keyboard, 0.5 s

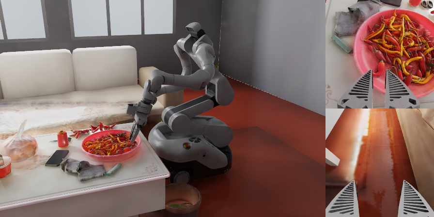R -260 1021 2178, -48 86 -18, -37 -2 93, 119. L -183 748 1521, -36 93 -10, -27 0 96, 35. Base. Camera 836, 0 34 94, 100 0 0

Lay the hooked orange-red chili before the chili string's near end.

L> a1 f3 w1 e1 B 5 -3 0.0
